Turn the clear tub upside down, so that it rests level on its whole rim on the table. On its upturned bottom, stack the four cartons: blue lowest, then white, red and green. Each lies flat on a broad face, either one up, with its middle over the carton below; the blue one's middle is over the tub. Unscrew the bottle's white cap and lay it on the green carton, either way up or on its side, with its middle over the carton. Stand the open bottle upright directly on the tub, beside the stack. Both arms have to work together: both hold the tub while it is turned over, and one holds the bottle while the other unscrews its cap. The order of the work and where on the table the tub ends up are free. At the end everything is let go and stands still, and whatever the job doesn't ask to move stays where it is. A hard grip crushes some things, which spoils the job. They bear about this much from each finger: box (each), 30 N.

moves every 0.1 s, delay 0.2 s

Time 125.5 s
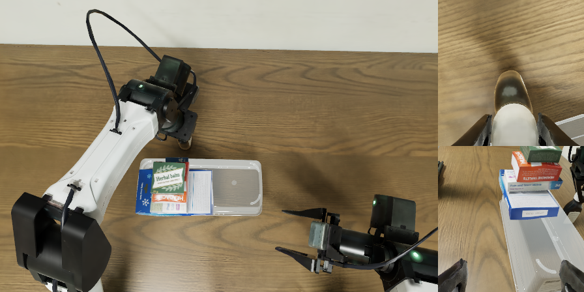C570 R531645259408531525520483596066 L480666322509596525594500467030

L499489497500500500504
L499476498
L499464498
L501459504504500499500
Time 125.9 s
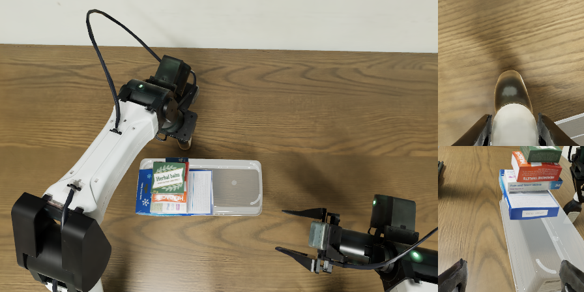C570 R531645259408531525520483596066 L480666320508597523594500467030

L504457513508500498500
L504466513508500498500
L503475511507500498500
L502480509507500498500
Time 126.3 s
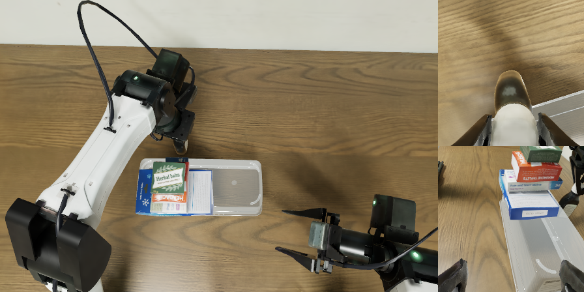C570 R531645259408531525520483596066 L479660318506598519594500467030

L502481509506500498500
L502481509506500498500
L502481509506500498500
L502483508506500499500
L501487505504500499500
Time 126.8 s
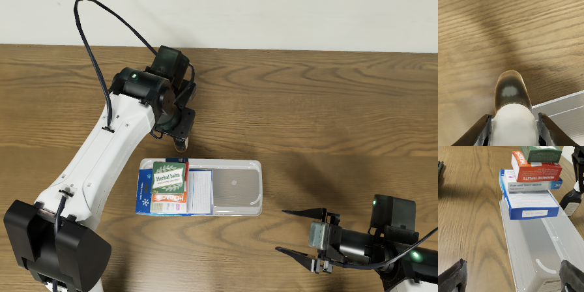C570 R531645259408531525520483596066 L479658319507598520594500467030

L500490503503500499500
L500491502
L500493501
L500493501
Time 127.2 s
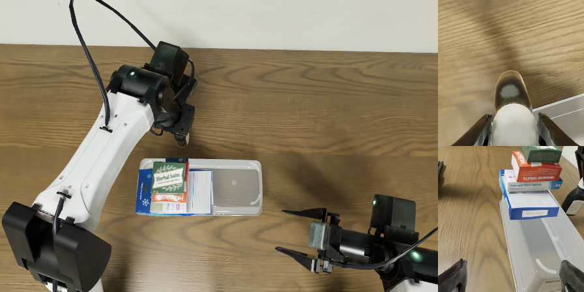C570 R531645259408531525520483596066 L480657320508597522594500467030

L500494501
L500495500
L500498500
hold
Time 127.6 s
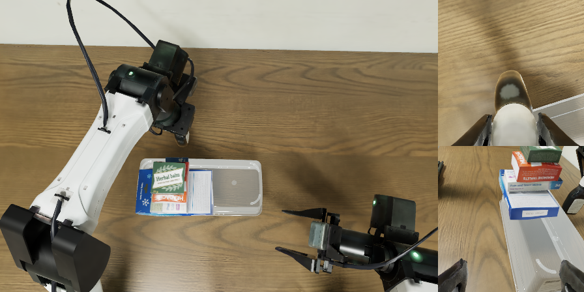C570 R531645259408531525520483596066 L480655320508597524594500467030

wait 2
L502498500500501500500
L504495500501503500500
L510488499502508500500
L515484496502512499500
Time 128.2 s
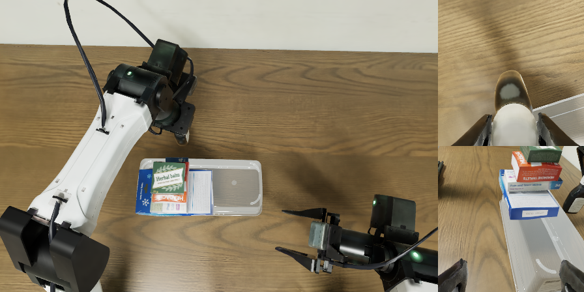C570 R531645259408531525520483596066 L480654320508597524594500467030

L522476495503518499500
L528472494504522498500
L535469492504526498500
L537472489504528497500
